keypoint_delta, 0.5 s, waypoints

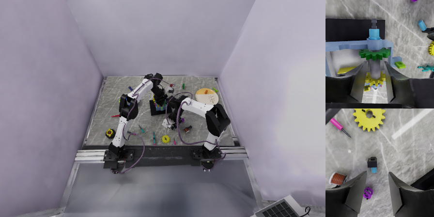R 90 867 402, -30 89 -33, -80 -4 60, 46. L 4 837 569, 53 83 -14, 15 -26 -95, 36. Camera 937, 1 85 53, 100 -2 0

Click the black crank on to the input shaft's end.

R500506491508490482498496484 L500500500501499496499501504
